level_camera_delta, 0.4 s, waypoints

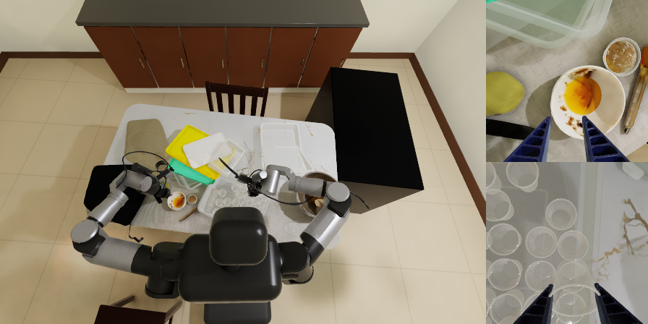R 62 1147 370, -34 92 19, 31 -8 95, 40. L -374 1160 337, 26 96 12, 78 -14 -60, 32. Camera 1271, 2 91 41, 100 -2 0

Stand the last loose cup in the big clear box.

R447504491497453457499 L500500500500500500499
